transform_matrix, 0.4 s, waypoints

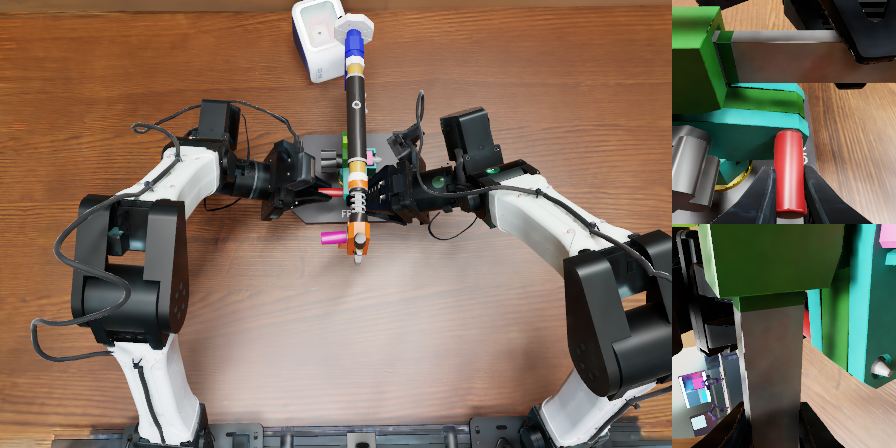R 336 3 116, -1 91 -41, -1 -41 -91, 23. L 369 56 77, -2 -91 -40, -100 2 1, 14. Camera 49 44 896, 31 -1 -95, -2 -100 0
right matrix: 1.000 -0.008 -0.013 0.336 0.008 -0.410 0.912 0.003 -0.013 -0.912 -0.410 0.116; gripper: 0.023
left matrix: 0.002 -1.000 -0.024 0.369 -0.405 0.021 -0.914 0.056 0.914 0.012 -0.405 0.077; gripper: 0.014

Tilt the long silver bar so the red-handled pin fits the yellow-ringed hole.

right matrix: 1.000 -0.008 -0.005 0.339 0.001 -0.416 0.909 0.000 -0.010 -0.909 -0.416 0.115; gripper: 0.000
left matrix: 0.004 -1.000 -0.023 0.369 -0.405 0.020 -0.914 0.061 0.914 0.013 -0.405 0.077; gripper: 0.000
